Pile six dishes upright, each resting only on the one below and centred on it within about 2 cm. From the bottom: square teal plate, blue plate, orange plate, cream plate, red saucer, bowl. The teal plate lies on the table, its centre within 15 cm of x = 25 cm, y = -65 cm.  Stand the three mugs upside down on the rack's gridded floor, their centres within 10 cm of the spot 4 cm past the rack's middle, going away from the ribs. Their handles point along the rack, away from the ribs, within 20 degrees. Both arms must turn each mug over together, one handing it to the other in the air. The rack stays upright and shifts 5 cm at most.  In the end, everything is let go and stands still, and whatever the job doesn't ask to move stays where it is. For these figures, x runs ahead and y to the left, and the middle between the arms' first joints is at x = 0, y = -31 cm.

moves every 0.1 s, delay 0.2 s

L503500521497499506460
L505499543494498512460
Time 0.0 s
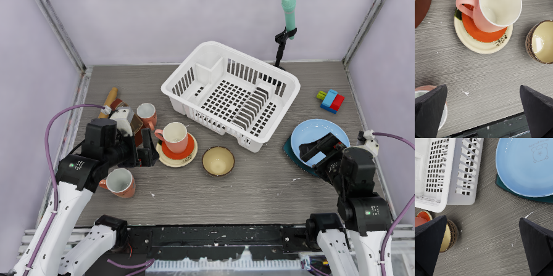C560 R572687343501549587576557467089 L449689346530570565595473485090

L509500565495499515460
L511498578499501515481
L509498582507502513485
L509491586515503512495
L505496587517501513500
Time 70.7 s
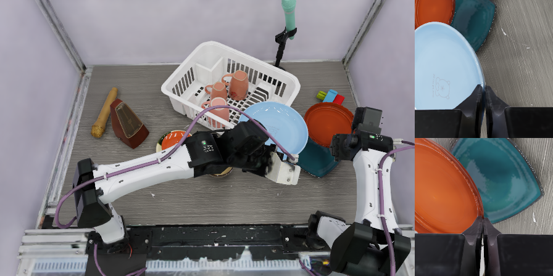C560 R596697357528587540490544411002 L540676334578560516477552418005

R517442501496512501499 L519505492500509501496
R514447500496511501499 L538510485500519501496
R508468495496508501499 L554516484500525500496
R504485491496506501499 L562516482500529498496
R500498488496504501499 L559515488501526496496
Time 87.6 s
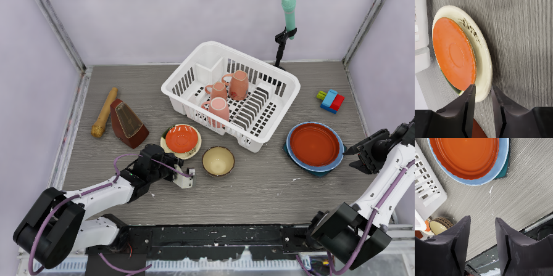C560 R598689340496589546548542423032 L465728361549566558485571432022

L505506506
L507503508
L507502509503501499500
L508502510503501499500
L506500508503501499500
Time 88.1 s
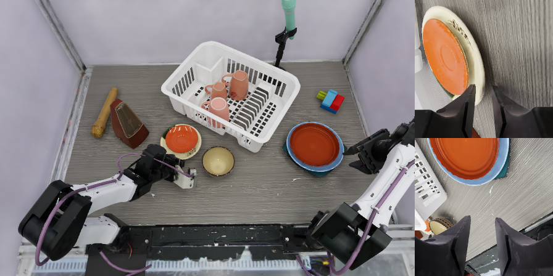C560 R598689340496589546548542423032 L466732361547568556483569430022

L505498506503501499500
L504496505503501499500
L504496504503501499500
L504497503
L503497503
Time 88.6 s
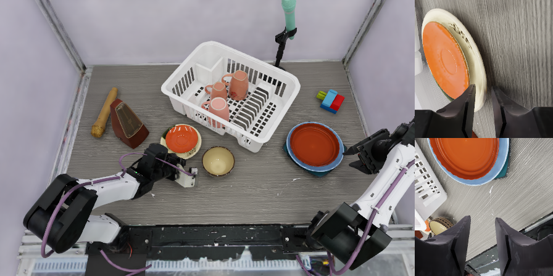C560 R598689340496589546548542423032 L466733363548567556484570430022

L503498502
L502500501
hold
hold
hold
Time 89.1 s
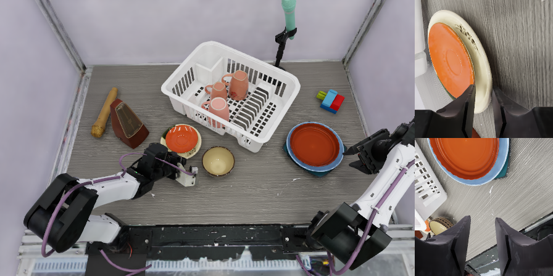C560 R598689340496589546548542423032 L467732364548566558484571432022

hold
L500501498500500501478
L500502498500500501478
L499502498500500501487
L496505497
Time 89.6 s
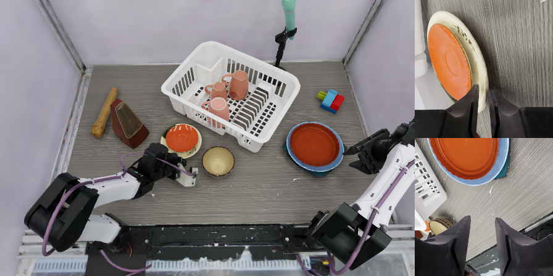C560 R598689340496589546548542423032 L468731364549565558483572433005

L495498495
L494491493
L492483490
L491478487497498501497
L491470487
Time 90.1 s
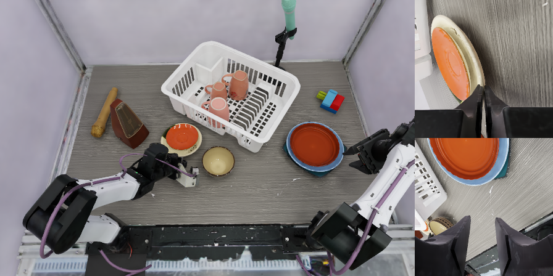C560 R598689340496589546548542423032 L467730363549566557482572433004

L492462488
L493455489503498498497
L493451490504498497497
L496461496504498497497
L497473501504498498497
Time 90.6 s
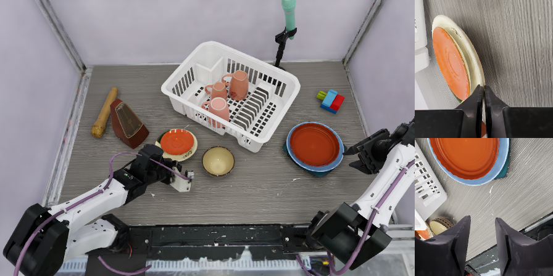C560 R598689340496589546548542423032 L464721355548569554480568430004

L499484504503498498497
L500487506504498498497
L502483509505498497497
L503481511507497496497
L503481510506498496497
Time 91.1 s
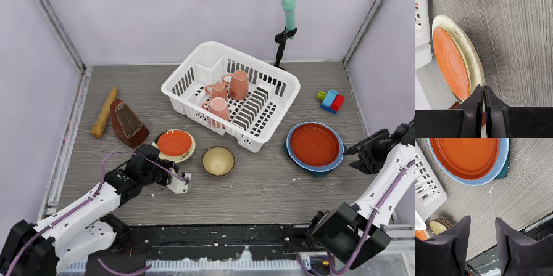C560 R598689340496589546548542423032 L463719352547571552479566428004

L503483510506498496497
L503485508506499497497
L502490506504499498497
L501494504503499499497
L501497502
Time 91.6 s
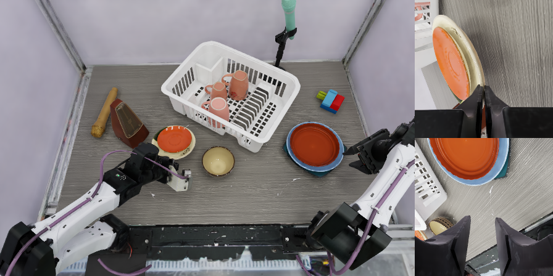C560 R598689340496589546548542423032 L463716354548568555482570430004

L501499501
hold
hold
hold
hold
